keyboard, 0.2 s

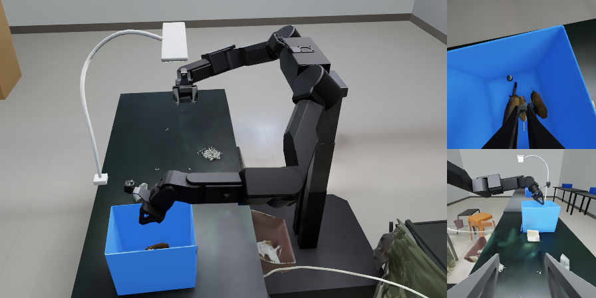R -149 789 1479, 12 3 -99, -99 0 -12, 54. L -235 861 891, -56 83 6, 10 -1 99, 10. Camera 1056, 0 56 83, 100 0 0

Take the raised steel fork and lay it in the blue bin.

R> d1 w6 L> a4 f23 s4 k1 q1 l1 x3
